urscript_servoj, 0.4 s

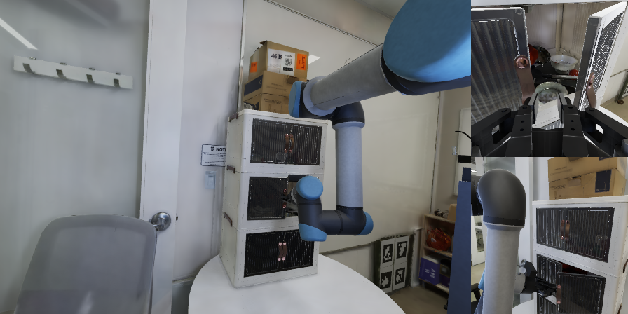R joints -196 -4 102 -255 -101 5, 632 -94 422, 81 -44 -38, -47 -88 0, 26. Camera -68 461 628, 94 -35 -3, -35 -94 6
servoj([-3.4263, -0.0767, 1.7787, -4.4448, -1.7653, 0.0802])
rq_move(178)

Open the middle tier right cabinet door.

servoj([-3.4625, -0.0709, 1.8262, -4.5040, -1.7969, 0.0936])
